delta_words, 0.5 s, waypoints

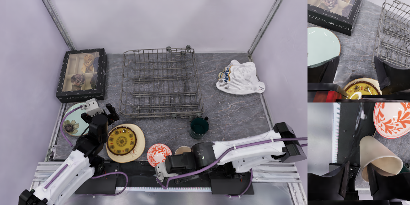R 106 839 160, -23 97 3, -24 -9 97, 41. L -268 817 423, -21 29 93, 94 -20 28, 85. Camera 950, -3 87 50, 100 4 0

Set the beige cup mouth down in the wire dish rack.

R right 3 down 7 away 7 tipaway 1 tipright 1 open 1 L right 0
